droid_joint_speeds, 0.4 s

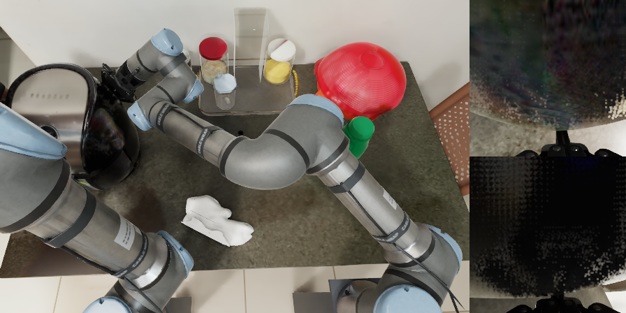R joints -42 -155 -43 -32 125 -94, 638 438 123, -7 78 -63, 45 59 67, 0. L joints -38 -112 -87 -88 78 143, 485 620 164, -1 -34 -94, -100 -1 1, 0. Camera 59 54 858, 43 -2 -90, -4 -100 1

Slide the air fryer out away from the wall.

[0.03, -0.01, 0.02, -0.07, 0.08, -0.08, 1.00, 0.11, 0.13, -0.19, 0.07, -0.05, -0.02, 1.00]
